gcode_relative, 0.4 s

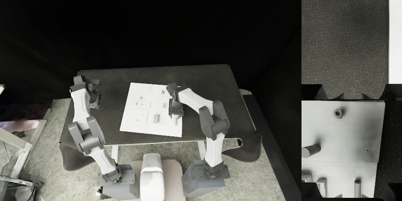R 318 -99 48, 13 1 -99, -13 -99 -3, 36. L 359 365 138, 37 -5 -93, -14 -99 0, 33. Camera -164 48 996, 55 -1 -84, -5 -100 -3

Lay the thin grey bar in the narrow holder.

T1 G91 G1 X-0.5 Y-1.1 Z-2.3 A-0.1 B0.2 C0.1 S35.5
T2 G91 G1 X0.0 Y0.0 Z0.0 A0.0 B0.0 C0.0 S33.3
